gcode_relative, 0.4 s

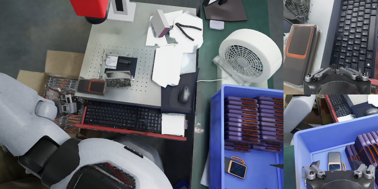R 263 -489 189, -6 57 -82, 99 11 0, 87. L 204 353 -21, 44 -13 -89, -80 -51 -32, 0. Camera 128 -16 937, 26 13 -96, 46 -89 0

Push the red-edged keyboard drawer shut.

T1 G91 G1 X0.0 Y0.0 Z0.0 A0.0 B0.0 C0.0 S87.1
T2 G91 G1 X-91.8 Y-31.3 Z14.9 A-9.1 B2.9 C-3.0 S0.0
